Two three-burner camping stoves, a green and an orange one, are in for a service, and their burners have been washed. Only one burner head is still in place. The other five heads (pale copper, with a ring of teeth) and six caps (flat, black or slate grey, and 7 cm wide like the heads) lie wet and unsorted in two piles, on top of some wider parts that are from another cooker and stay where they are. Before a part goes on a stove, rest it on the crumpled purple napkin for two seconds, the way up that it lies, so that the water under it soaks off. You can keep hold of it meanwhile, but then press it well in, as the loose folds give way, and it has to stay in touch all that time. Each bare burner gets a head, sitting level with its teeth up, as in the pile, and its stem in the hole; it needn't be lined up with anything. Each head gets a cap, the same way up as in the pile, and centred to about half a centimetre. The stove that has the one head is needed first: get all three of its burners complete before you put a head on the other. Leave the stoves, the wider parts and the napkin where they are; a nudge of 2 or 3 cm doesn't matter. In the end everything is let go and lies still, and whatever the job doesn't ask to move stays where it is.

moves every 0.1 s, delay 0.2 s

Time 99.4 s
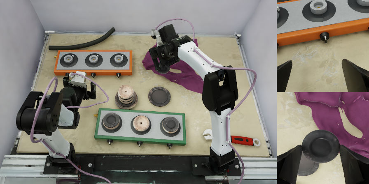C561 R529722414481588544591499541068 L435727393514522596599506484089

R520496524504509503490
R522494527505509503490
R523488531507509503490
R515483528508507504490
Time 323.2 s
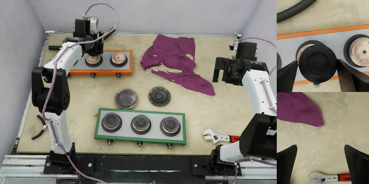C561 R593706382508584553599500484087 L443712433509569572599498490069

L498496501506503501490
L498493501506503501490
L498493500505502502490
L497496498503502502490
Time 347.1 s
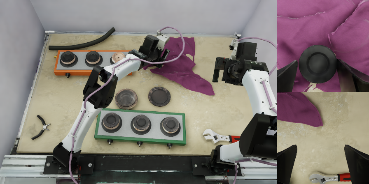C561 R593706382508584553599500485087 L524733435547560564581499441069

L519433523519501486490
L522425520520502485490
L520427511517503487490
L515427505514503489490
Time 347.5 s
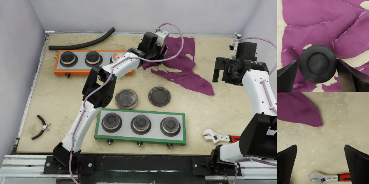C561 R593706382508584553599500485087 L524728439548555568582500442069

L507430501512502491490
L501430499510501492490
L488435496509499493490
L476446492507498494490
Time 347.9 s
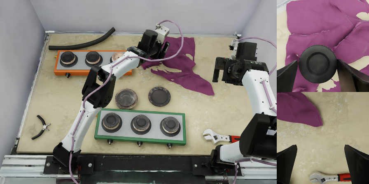C561 R593706382508584553599500485087 L525723441550551570582500442069

L465459490505496495490
L462464493506495494490
L464463494508494493490
L467460494509494493490
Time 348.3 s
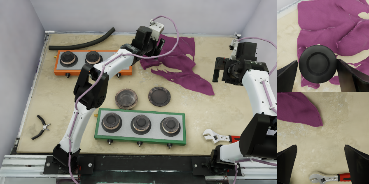C561 R593706382508584553599500485087 L516716438547552572584500445069

L469457494510494492490
L469456495511494492490
L467458495511494492490
L466461495511493493490
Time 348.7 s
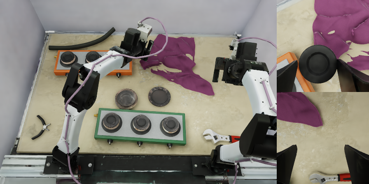C561 R593706382508584553599500485087 L502716435541553574587500451069

L466465496504493496490
L466468495498493499490
L466471494492494502490
L464474491488495503490
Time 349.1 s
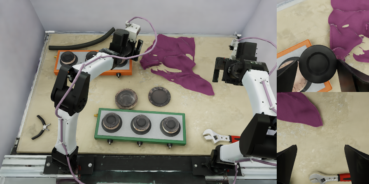C561 R593706382508584553599500485087 L489713433535553577591500458069

L473475493493496501490
L481480494
L490486495501500498490
L495485498504501497490
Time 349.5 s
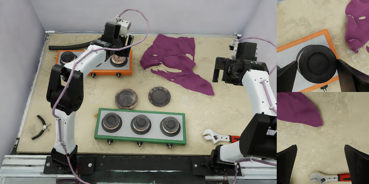C561 R593706382508584553599500485087 L477712433526564572594500465069

L498488499506502497490
L501493499506502497490
L504494499506502497490
L507492502508503496490
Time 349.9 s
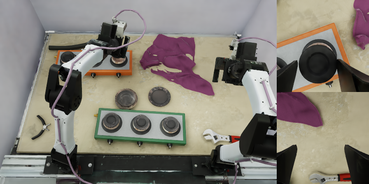C561 R593706382508584553599500485087 L473714432524567570595501468069

L507491502508503496490
L506493501506503497490
L506491501506503497490
L506490501506503497490
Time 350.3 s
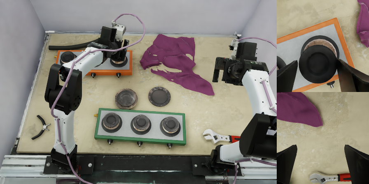C561 R593706382508584553599500485087 L472718431523568570595501468069

L505493500505503497490
L505495499504503497490
L505494500504503497490
L506492501505503497490
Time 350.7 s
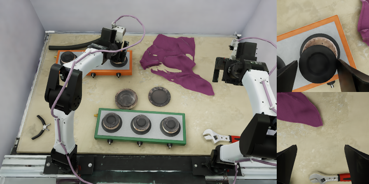C561 R593706382508584553599500485087 L472720430523569569595501468069

L507491501505503497490
L507491501505503497490
L507490501505503497490
L507490501505503497490
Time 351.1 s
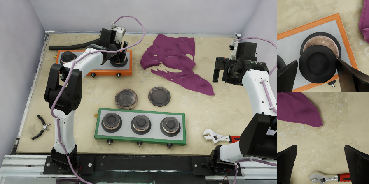C561 R593706382508584553599500485087 L471721430523569569595500468069

L507490501505503497490
L507489501505503497490
L506486503505503498490
L505487502504502499490
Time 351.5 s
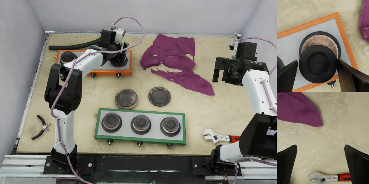C561 R593706382508584553599500485087 L472722429524569569595500468069

L504488502503501499490
L502492501
L501497501
hold
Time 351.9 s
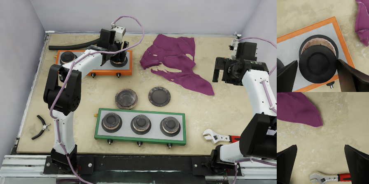C561 R593706382508584553599500485087 L473719430526566571594499466069

L500502500
L500502500
L500502500
L500502500
L500502500
L499502500
L499502500
hold
L501503503
L502504506
L502504507
L502509508
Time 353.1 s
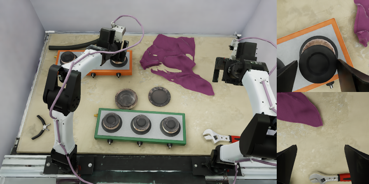C561 R593706382508584553599500485087 L473718430526565571594499466069

L502517507
L501521505497500501490
L500522503497500501490
L500520502
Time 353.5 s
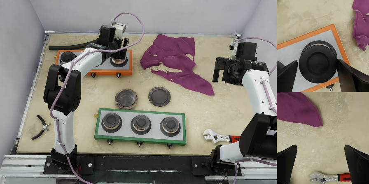C561 R593706382508584553599500485087 L474716432527563572594499466069

L501516502
L501516502
L501516502
L501516502
L501516502
L501516502
L500515501
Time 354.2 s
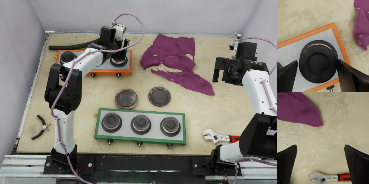C561 R593706382508584553599500485087 L474718433527564572594499466069

L500510500
L500503500
hold
hold
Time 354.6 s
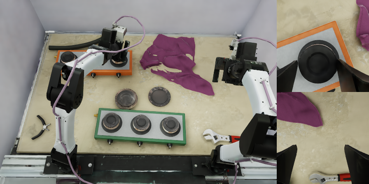C561 R593706382508584553599500485087 L474721433526565571594499466069

hold
L499501498
L500501498
L500501498
hold
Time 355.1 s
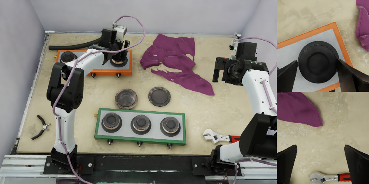C561 R593706382508584553599500485087 L474721433526565571594499466069

hold
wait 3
L500499500500500500520
L500499500500500500520
L500499500500500500517
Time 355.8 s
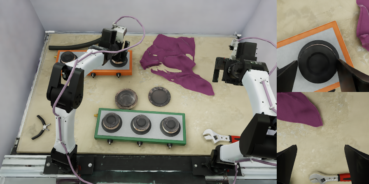C561 R593706382508584553599500485087 L474722433526565571594499466070

hold
hold
hold
hold
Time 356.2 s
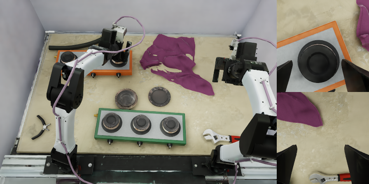C561 R593706382508584553599500485087 L474722433526565571594499466087

L500492500
L500484500
L500470500
L500456501
L500442502
L499437499
L491440491501499500500
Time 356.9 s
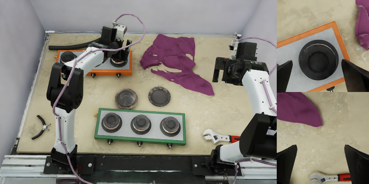C561 R593706382508584553599500485087 L474718433526567570594499466087

L484445484500498500500
L474460475499496500500
L465471472498494500500
L459482470498492500500
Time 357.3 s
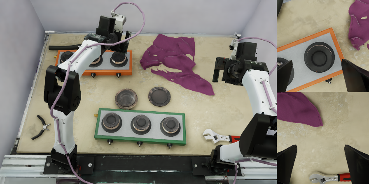C561 R593706382508584553599500485087 L473704432526565571594499466087

L457493468497491500500
L459499468496490500500
L461499469496489500500
L461495471497488500500
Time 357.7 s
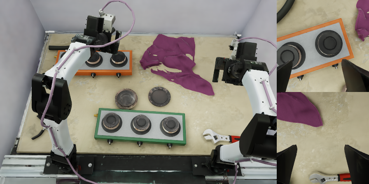C561 R593706382508584553599500485087 L462698424521566572596499472087

L461494470498487499500
L459495469498486500500
L458497468497486500500
L459498469496486500500
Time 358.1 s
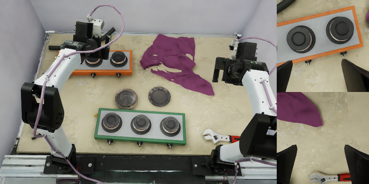C561 R593706382508584553599500485087 L451698416515568572598499480087

L459499469496485499500
L459501468496485499500
L459502467495485500500
L460502467495486500500
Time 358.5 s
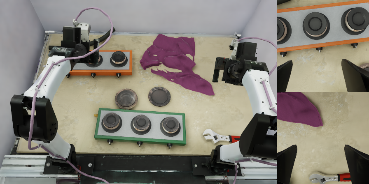C561 R593706382508584553599500485087 L439697408507569572600499491087

L460502467495486500500
L460504466495487499500
L461504465495487499500
L462504466495488499500
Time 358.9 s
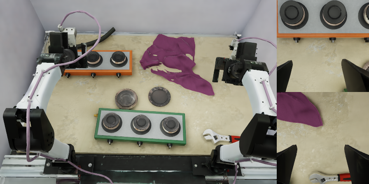C561 R593706382508584553599500485087 L427696400498570571600499503087

L466504468495490499500
L476505475495493500500
L481506477495495499500
L485507479496497499500
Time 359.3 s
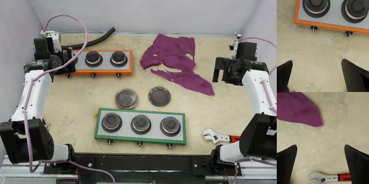C561 R593706382508584553599500485087 L414696392489571569599499517087

L484506479496497499500
L485505481496497500500
L491503485497499500500
L493505487497499499500
